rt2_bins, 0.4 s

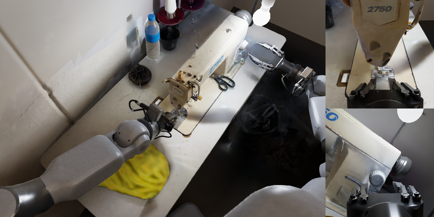R 499 -713 125, 97 22 0, 18 -79 59, 55. L 466 -267 43, 24 -70 -67, -95 -32 -1, 26. Camera 131 13 852, 41 -28 -87, -56 -83 0

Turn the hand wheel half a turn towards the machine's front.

0 135 117 140 184 139 121 74 128 128 128 128 128 128 179
